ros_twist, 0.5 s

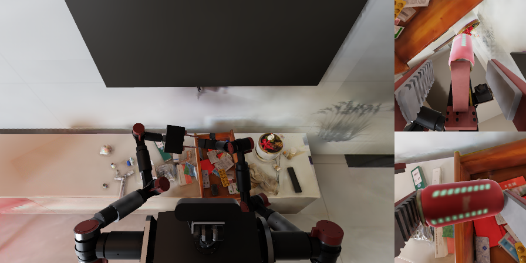R 513 -14 230, 54 33 -77, 8 -94 -34, 63. L 514 45 242, 3 -96 -28, 83 -13 54, 47. Camera -102 19 1236, 57 1 -82, 0 -100 -1

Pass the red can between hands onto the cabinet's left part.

right_twist: {linear: {x: 0.000, y: 0.000, z: 0.000}, angular: {x: 0.00, y: 0.00, z: 0.00}}
right_gripper: {position: 0.052}
left_twist: {linear: {x: 0.007, y: -0.030, z: -0.010}, angular: {x: 0.00, y: 0.00, z: 0.00}}
left_gripper: {position: 0.048}
